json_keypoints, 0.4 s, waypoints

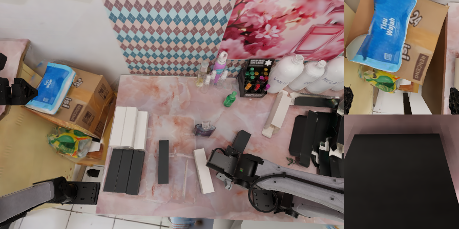R 163 -241 26, 44 -25 -86, 49 87 0, 50. L 278 453 300, 46 1 -89, 3 -100 0, 94. Camera 59 -1 725, 36 2 -93, 3 -100 -1
{"right": {"points": [110.3, -210.9, 129.3, 145.7, -271.4, 25.7, 180.6, -210.2, 25.8]}, "left": {"points": [223.2, 451.5, 407.1, 279.6, 396.1, 300.3, 276.1, 510.0, 300.2]}}

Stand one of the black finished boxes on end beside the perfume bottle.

{"right": {"points": [111.2, -211.0, 129.3, 148.9, -267.4, 25.7, 179.1, -214.2, 25.8]}, "left": {"points": [223.1, 451.5, 407.1, 279.5, 396.0, 300.4, 276.0, 510.0, 300.2]}}
